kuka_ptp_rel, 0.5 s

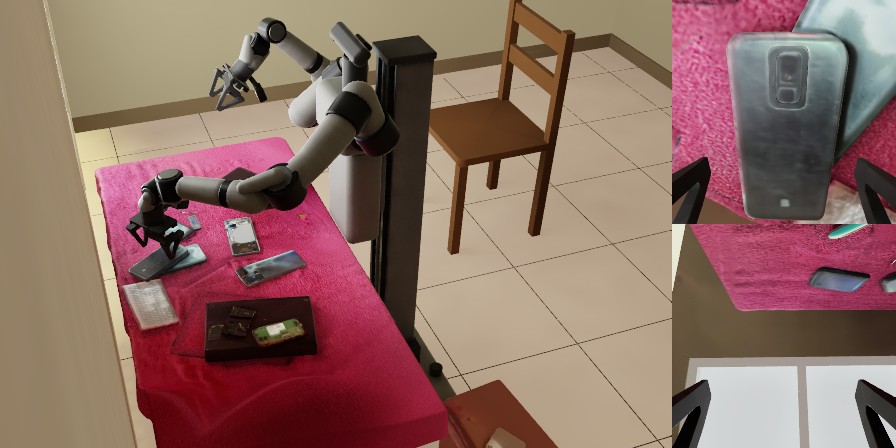R joints 48 57 113 -137 -53 -89 -15, 299 -381 224, 71 0 -71, 0 100 1, 89. L joints -59 20 -60 -77 -27 -8 -81, 552 13 49, 0 -1 -100, -60 80 -1, 89. Torso joints 507. Base. Camera 679 1724 1330, -27 -76 -59, -94 33 0

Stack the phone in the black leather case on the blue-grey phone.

L: PTP_REL {A1 0.00, A2 0.00, A3 -0.36, A4 0.00, A5 -0.49, A6 -0.03, A7 0.22}
L: GRIP(90.0)
